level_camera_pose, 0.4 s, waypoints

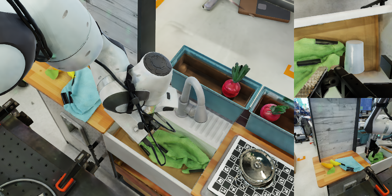R -33 876 438, -17 99 3, -72 -15 68, 60. Camera 876, 0 85 53, 100 0 0
R492719359483599503428485568060

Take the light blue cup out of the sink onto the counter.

R493734362485599504428486568060
